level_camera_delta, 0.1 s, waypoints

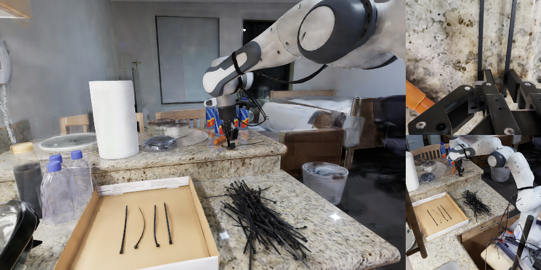R 113 263 877, 12 99 3, 26 0 -97, 20. Camera 394, -1 24 97, 100 2 0

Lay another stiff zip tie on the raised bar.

R499499498500500500499
